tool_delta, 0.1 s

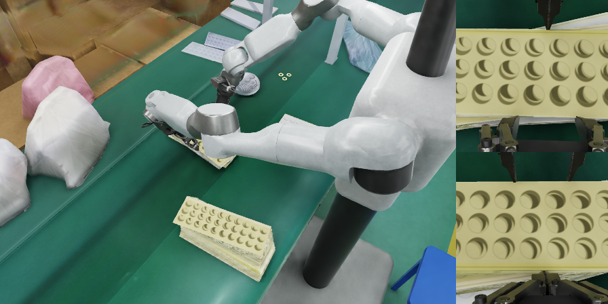R -58 988 950, -27 92 -27, -71 0 70, 0. L -139 986 870, 27 92 27, 71 0 -70, 63. Camera 1031, 0 76 65, 100 0 0

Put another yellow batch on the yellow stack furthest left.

R518498495501503499500 L518504501499504501499
